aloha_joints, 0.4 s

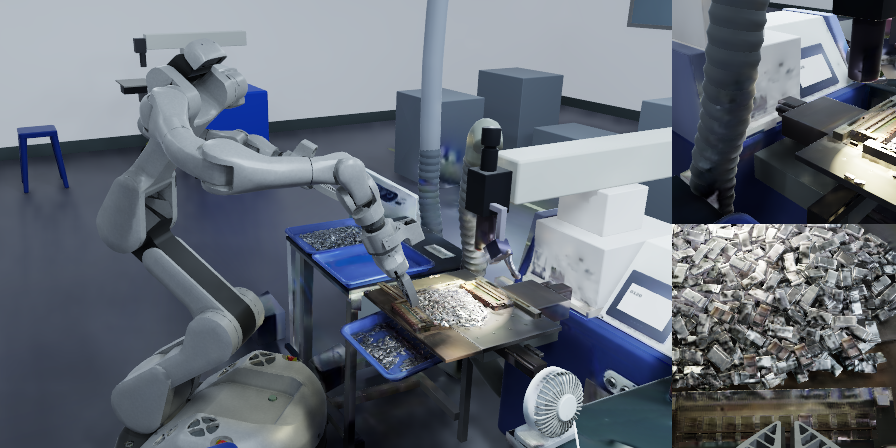R joints 21 -44 -78 -85 76 -61 0, 640 -127 54, 34 29 -89, 63 -77 0, 3. L joints 127 -5 -8 -164 -5 16 -6, 348 261 191, 94 0 -33, 0 -100 -1, 119. Camera 955 -1619 811, -31 89 -34, 94 33 0
[2.222, -0.079, -0.146, -2.867, -0.081, 0.286, -0.107, 0.99, 0.372, -0.765, -1.360, -1.480, 1.335, -1.060, 0.006, 0.02]

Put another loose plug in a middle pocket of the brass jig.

[2.222, -0.079, -0.146, -2.867, -0.081, 0.286, -0.107, 0.99, 0.399, -0.808, -1.412, -1.525, 1.349, -1.032, 0.019, 0.00]
